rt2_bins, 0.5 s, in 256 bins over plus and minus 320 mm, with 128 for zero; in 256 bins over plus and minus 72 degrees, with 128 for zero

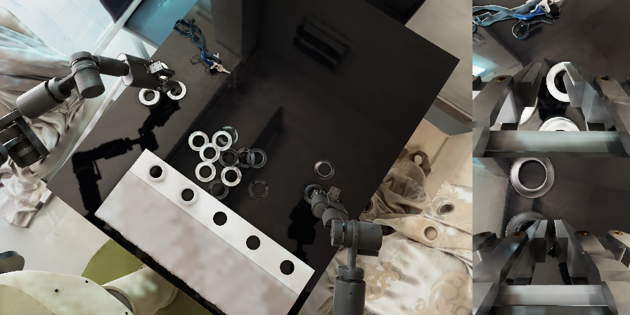R 611 -307 33, 35 7 -93, 18 -98 0, 9. L 641 308 49, 47 -31 -83, -55 -84 0, 28. Camera 365 -145 1202, 16 11 -98, 58 -82 0

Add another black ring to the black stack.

0 128 128 126 128 128 128 234 128 128 128 128 128 128 155
